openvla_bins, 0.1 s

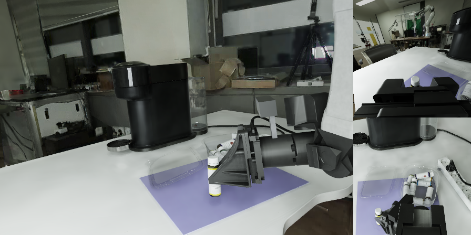R 76 119 465, -95 14 28, 26 -17 95, 20. Camera 294, -9 -97 -22

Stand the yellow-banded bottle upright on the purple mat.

129 133 129 127 128 127 31
